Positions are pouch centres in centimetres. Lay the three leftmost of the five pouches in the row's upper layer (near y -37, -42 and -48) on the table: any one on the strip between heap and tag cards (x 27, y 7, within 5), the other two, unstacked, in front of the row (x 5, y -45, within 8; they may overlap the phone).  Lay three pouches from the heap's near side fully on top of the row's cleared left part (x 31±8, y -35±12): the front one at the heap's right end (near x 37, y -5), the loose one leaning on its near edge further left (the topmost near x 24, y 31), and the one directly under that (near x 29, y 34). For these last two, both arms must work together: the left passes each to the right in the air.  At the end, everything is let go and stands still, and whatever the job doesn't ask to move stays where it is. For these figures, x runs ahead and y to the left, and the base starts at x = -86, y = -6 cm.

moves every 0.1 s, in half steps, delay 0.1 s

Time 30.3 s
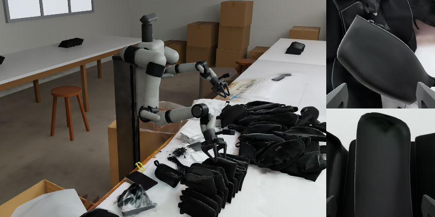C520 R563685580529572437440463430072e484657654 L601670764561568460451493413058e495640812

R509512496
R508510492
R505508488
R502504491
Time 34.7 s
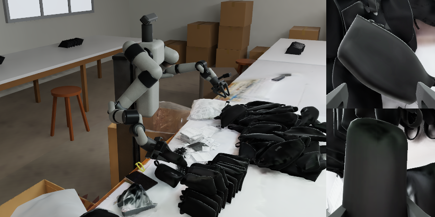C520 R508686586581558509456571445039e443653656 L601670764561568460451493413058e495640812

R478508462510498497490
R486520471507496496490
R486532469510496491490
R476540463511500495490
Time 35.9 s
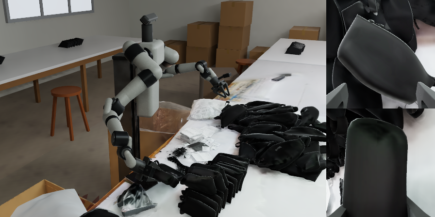C520 R500700576583553516459578453039e442645644 L601670764561568460451493413058e495640812

R502514499
R502514499
R500508500
hold
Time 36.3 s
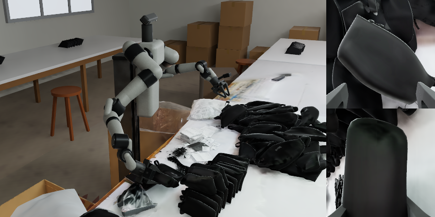C520 R500703576583553516459578453038e443646643 L601670764561568460451493413058e495640812

hold
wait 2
R502500499500500500534
R502498499500500500534
R502498499500500500529
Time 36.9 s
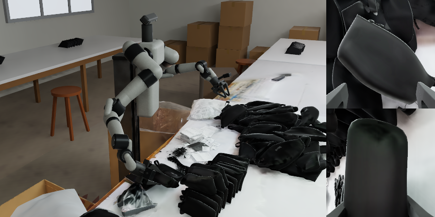C520 R501703576584553516460578453062e443646643 L601670764561568460451493413058e495640812

R500500500500500500509
hold
hold
hold
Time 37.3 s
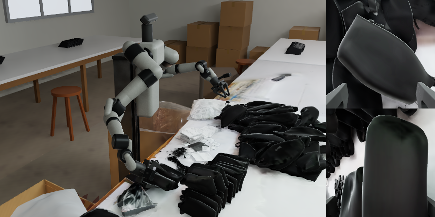C520 R501703576584553516460578452071e443645643 L601670764561568460451493413058e495640812

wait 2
R478484495
R456470491
R453452485497500503500
R466446488495500505500
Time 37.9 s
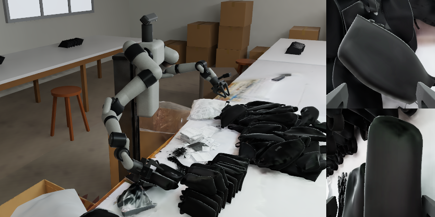C520 R495699574583553515459578452071e440645644 L601670765561568460451493413058e495640812

R504436493482500511500
R533430491469500516500
R552430493466502519500
R554434492468504519500
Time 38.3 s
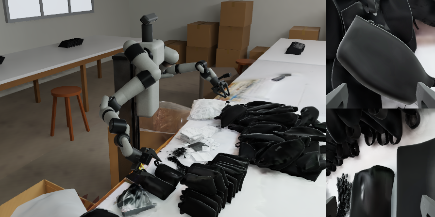C520 R498687573577563505451564441071e439645646 L601670764561568460450493413058e495640812

R558434491466502519500
R558434491466502519500
R560446492470502518500
R564454491475502515500
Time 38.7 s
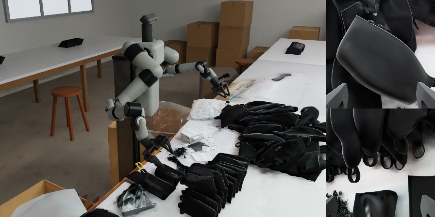C520 R510675571568573489443542429071e446648647 L601670764561568460450493413058e495640812

R557470497483502513500
R560476499487502512500
R566484499487502512500
R573484502486500510500
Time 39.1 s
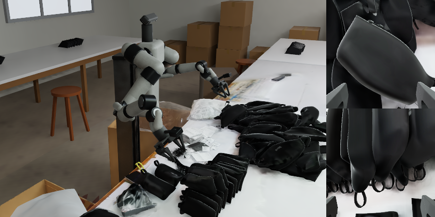C520 R523672571560577481439529426071e455650645 L601670764561568460450493413058e495640812

R549482499489500507500
R537486499491502506500
R534492497492502508500
R538494504495500505500e524494490
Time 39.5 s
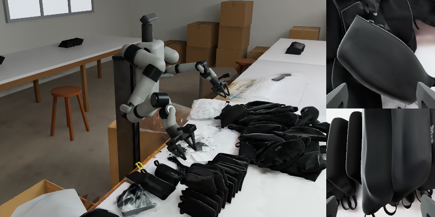C520 R532671571556579476438521424071e463651643 L601670764561568460451493413058e495640812

R529488499495500505500
R520494499495500505500
R515494496495502503500
R514494496495502503500
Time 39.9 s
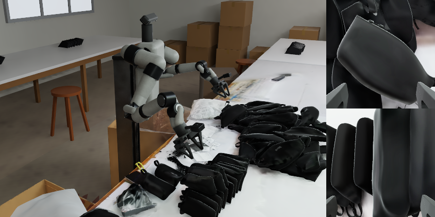C520 R538670571554580474437517424071e467650642 L601670764561568460451493413058e495640812

R514496498
R512496499497500503500
R510496497
R506498498
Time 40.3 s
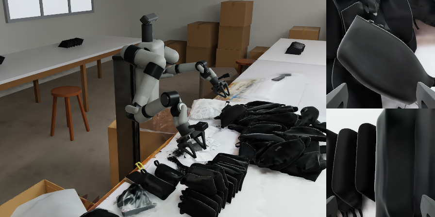C520 R541669571553580473438515423071e469650641 L601670764561568460451493413058e495640812

hold
R497500497
hold
hold
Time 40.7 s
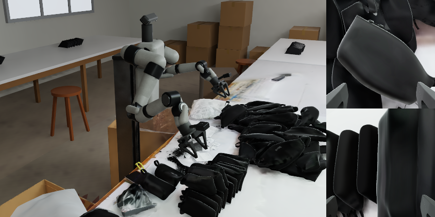C520 R541669571553580472438515423071e470650641 L601670764561568460451493413058e495640812

hold
hold
R505516497499502502500
R513534493
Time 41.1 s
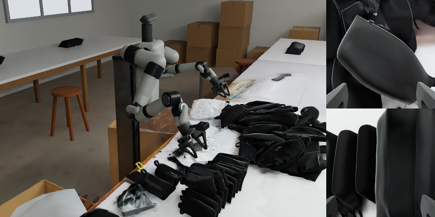C520 R541670570552581471437513424071e470650641 L601670764561568460451493413058e495640812

R521544492
R520538489
R514518492
R514514490
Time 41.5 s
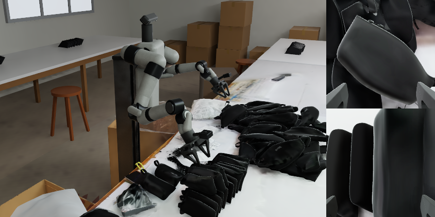C520 R545678569551581472437514424071e472651642 L601670764561568460451493413058e495640812

R515516488
R514522492
R507510494
R507506494e496492491
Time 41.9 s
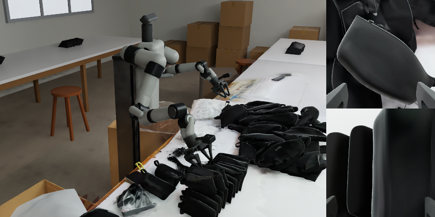C520 R547682568552581472437514424071e473650641 L601670764561568460451493413058e495640812

R509508494e495490489
R507510494
R504510493
R506510492
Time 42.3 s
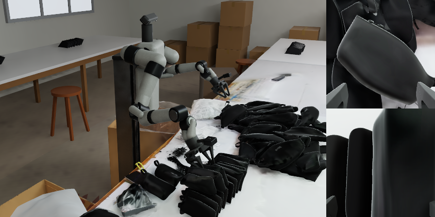C520 R549684567552581471436514424071e473650640 L601670764561568460451493413058e495640812

R507512494
R503506495
R499502496
hold
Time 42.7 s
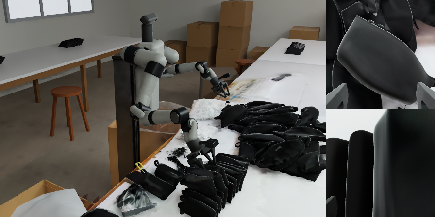C520 R550686566552581472436514424071e474649640 L601670764561568460451493413058e495640812

hold
hold
R498500499499500502460
R498500499499500502460
R500498500500500500460
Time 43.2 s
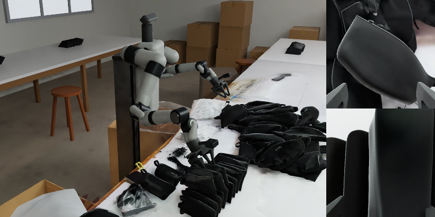C520 R550686566551581471436513424036e474649640 L601670764561568460451493413058e495640812

R501498502500500500463
R501498502500500500473
R500498500500500500474
R502496499500500500474
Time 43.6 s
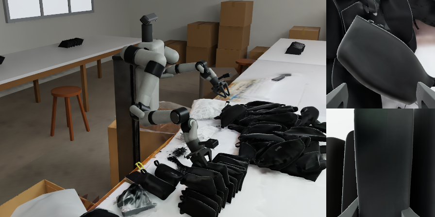C520 R550686566551581471436513424026e474650640 L601670764561568460451493413058e495640812

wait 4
R509468533
R517440566
R529442577495486495490
R524468568489474497490
R508494546492480500490
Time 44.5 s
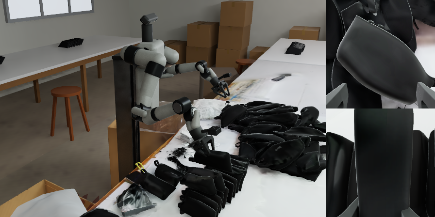C520 R555675578554579471443509419026e474652643 L601670764561568460451493413058e495640812

R509504551494478500490
R516498560489474499490
R519496557491476498490
R514500554492476500490e459488486
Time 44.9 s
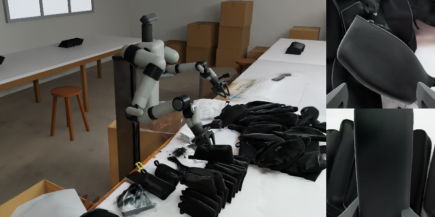C520 R557676589558578475455505411026e466652643 L601670764561568460451493413058e495640812

R516496562490472501490e455480479
R514496552490478501490
R513498548490478501490
R516498562488474501490
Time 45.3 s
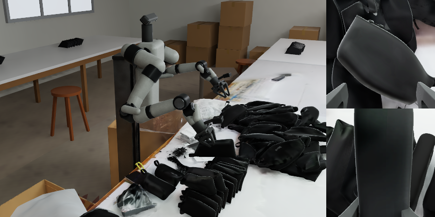C520 R560676599561576480470499405026e460650641 L601670764561568460451493413058e495640812

R514496554492476500490
R514498552492476500490e477476477
R516498562487472499490
R515496558492476500490
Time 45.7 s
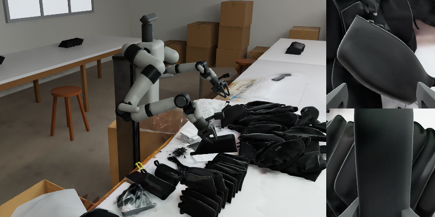C520 R564675612565575487488492401026e457647637 L601670764561568460451493413058e495640812

R514498552492478500490
R518498559487474499490
R515494558491476498490
R514496552492476500490e502466467
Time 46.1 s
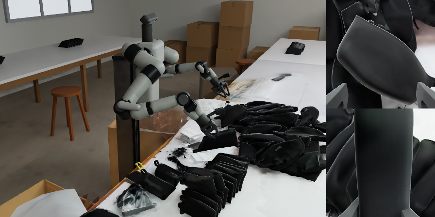C520 R567675623567574492503486401026e455643633 L601670764561568460451493413058e495640812

R518500561488472501490e510458460
R514498554490478501490
R521488548489478497490
R525492556487474497490
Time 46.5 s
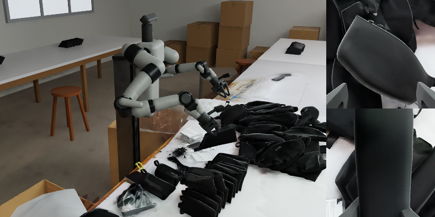C520 R570677633566575498519480404026e457637628 L601670764561568460450493413058e495640812

R520494553491476498490
R522490546488478495490e527462470
R527494557486472493490e534458471
R518498543491478496490
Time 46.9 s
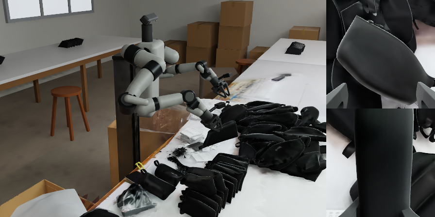C520 R573678647567574506536474411026e462632624 L601670764561568460450493413058e495640812

R525494533490480494490
R528500553488474493490
R519502549492480494490
R526494543492480492490e531482494
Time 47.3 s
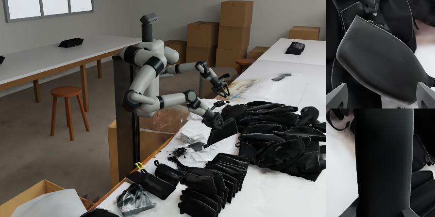C520 R577679656569572511548466419026e468629622 L601670764561568460450493413058e495640812

R531502554490474492490e540480496
R524500543492480494490
R532492541491480490490
R532502558491472490490
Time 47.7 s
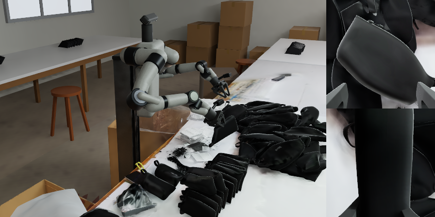C520 R582679664571569515557457430026e474627622 L601670764561568460450493413058e495640812

R520506553495478495490
R522504546493480496490e537494507
R531502556490474492490e546494509
R527500549494478493490
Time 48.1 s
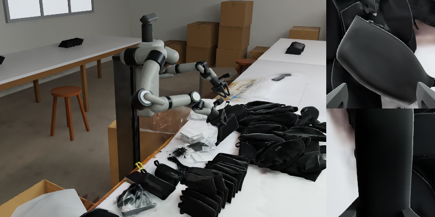C520 R586683676569568524567452443026e480628624 L601670764561568460450493413058e495640812

R527498549494478493490
R530506558490474492490
R522506552493480496490
R523508550492476494490
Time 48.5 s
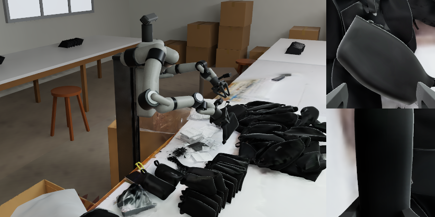C520 R590684686568567530572446456026e487630627 L601670764561568460450493413058e495640812

R526520551489470490490
R519548542493480496490
R514554531499492498490
R510550522
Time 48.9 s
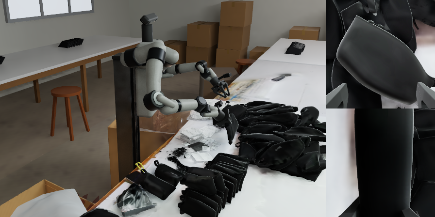C520 R595691693567565536574440470026e492632631 L601670764561568460450493413058e495640812

R504528514
R504520507
R505524503
R504526501
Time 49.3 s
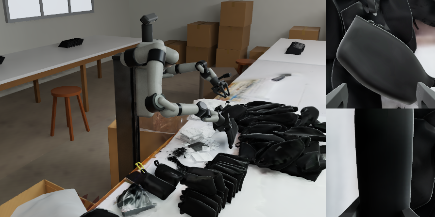C520 R595698694566565537575441470026e493636634 L601670764561568460450493413058e495640812

R502522501
R504514501
R506512498
R506510498
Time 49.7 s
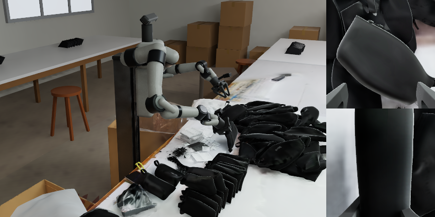C520 R595702695566566537575441470026e493638636 L601670764561568460450493413058e495640812

R506512498
R505512497
R505508497
R505502495
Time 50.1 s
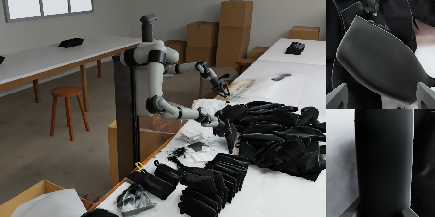C520 R595705695566565537575441470026e493639637 L601670764561568460450493413058e495640812

R505498495
R505498495
R505498495
R505498495
R503498495
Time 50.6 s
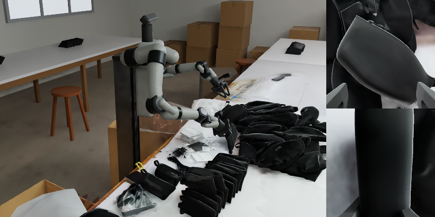C520 R596705695566565537575441470026e493639637 L601670764561568460450493413058e495640812

R503498497
hold
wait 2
R499500498500500500540
R500500500500500500540
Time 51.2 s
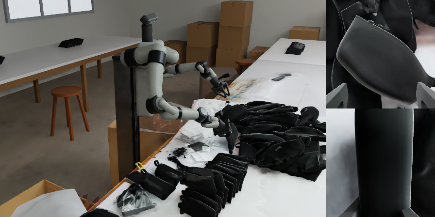C520 R596705695566565537575441470031e493639638 L601670764561568460450493413058e495640812

R500498500500500500540
R497498505501500502537
R497498505501500502523
R497500505501498502511
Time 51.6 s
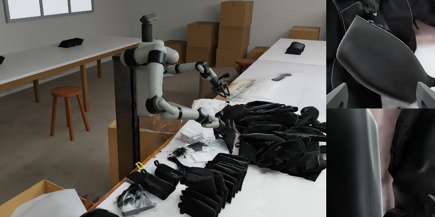C520 R596705694567565536575441470088e493639638 L601670764561568460450493413058e495640812

R499498502
hold
R497500503
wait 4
R484482494
R469464485
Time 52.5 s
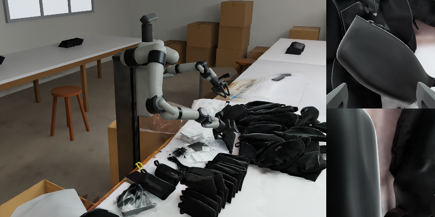C520 R595704695566565538575441470088e492638636 L601670764561568460450493413058e495640812

R466458472
R470464458
R481460451493498512500
R488460445492496523500
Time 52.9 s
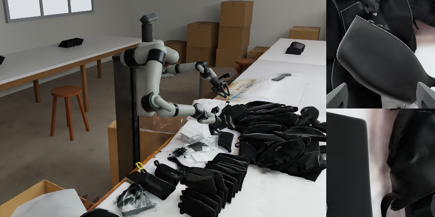C520 R588696690563568538578445471089e489631629 L601670764561568460450493413058e495640812

R506454436491492527500
R513458432490492532500
R527464423489494528500
R534478419488494526500
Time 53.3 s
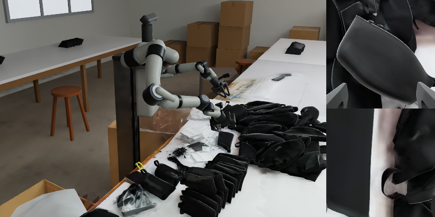C520 R589688679543582538590462480089e492621624 L601670764561568460450493413058e495640812

R526490441492496517500
R530500455495496512500
R533508454497494513500
R541512435493498512500
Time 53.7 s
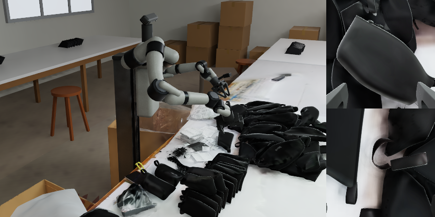C520 R593690668530588537595474485089e497617624 L601670764561568460450493413058e495640812

R532500456493498506500
R528498474497498503500
R525504477497496505500
R524508465495500505500
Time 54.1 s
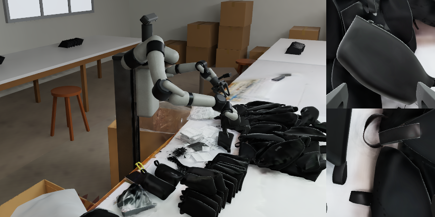C520 R598692661524591534597479488089e502617626 L601670764561568460450493413058e495640812

R521502472497500503500
R518500481499498502500
R516500483
R514500482499500502500
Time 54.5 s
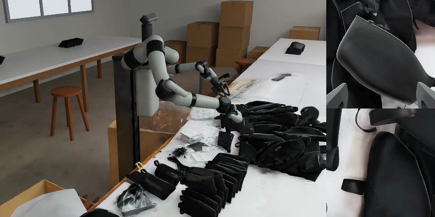C520 R601694657521592534598481489089e505618629 L601670764561568460450493413058e495640812

R512500484
R514500484496500501500
R514500482
R510496489
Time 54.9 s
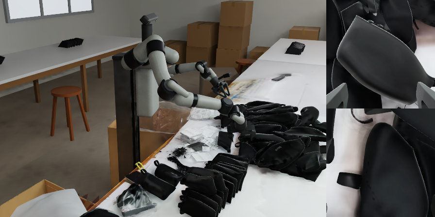C520 R602695654519592533598483491089e507618630 L601670764561568460450493413058e495640812

R506494492
R505496495
R504496493
R505496495
R505496495
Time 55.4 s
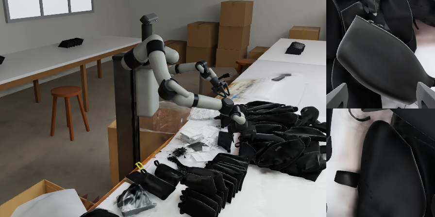C520 R603694654520592532598482490089e508618630 L601670764561568460450493413058e495640812

R503498495
hold
hold
hold
